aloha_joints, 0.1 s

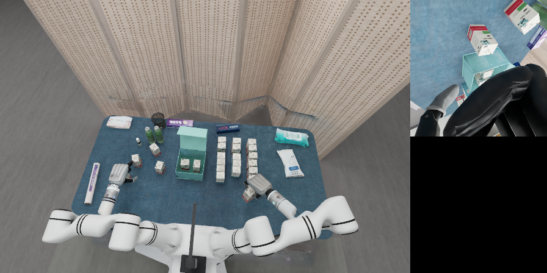R joints 21 -45 -2 -114 75 -55 173, 255 -257 200, -24 37 -90, 78 62 5, 37, tips -21 97 123, -32 132 134, -30 88 80, -45 93 66, -61 88 57. L joints 0 -67 -5 -96 92 82 2, 314 353 212, 40 -59 -70, 90 11 42, 53, tips -4 84 134, 11 133 144, 18 90 83, 33 90 74, 51 91 69. Camera -86 -44 1317, 50 4 -86, 7 -100 0
[-0.007, -1.168, -0.090, -1.682, 1.608, 1.429, 0.034, 0.50, -0.004, 0.084, 0.134, 0.011, 0.133, 0.144, 0.018, 0.090, 0.083, 0.033, 0.090, 0.074, 0.051, 0.091, 0.069, 0.372, -0.791, -0.034, -1.996, 1.314, -0.956, 3.026, 0.36, -0.021, 0.097, 0.123, -0.032, 0.132, 0.134, -0.030, 0.088, 0.080, -0.045, 0.093, 0.066, -0.061, 0.088, 0.057]

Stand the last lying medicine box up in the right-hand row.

[-0.007, -1.168, -0.090, -1.682, 1.608, 1.429, 0.034, 0.54, -0.004, 0.084, 0.133, 0.011, 0.132, 0.144, 0.018, 0.090, 0.083, 0.033, 0.090, 0.074, 0.051, 0.091, 0.069, 0.140, -1.029, 0.023, -2.036, 1.569, -1.054, 2.620, 0.20, -0.021, 0.096, 0.123, -0.032, 0.132, 0.134, -0.030, 0.088, 0.080, -0.045, 0.093, 0.066, -0.061, 0.088, 0.057]
